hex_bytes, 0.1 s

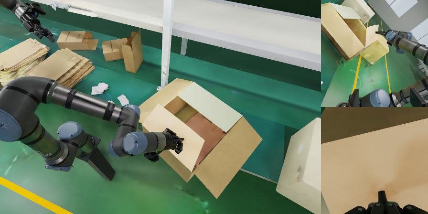R 96 809 361, 62 70 35, -49 0 87, 0. L -610 617 862, 69 32 -65, -24 -74 -63, 75. Camera 1115, 0 83 56, 100 0 0

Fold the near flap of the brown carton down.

80481284A80181E800FFD800800800800800800246
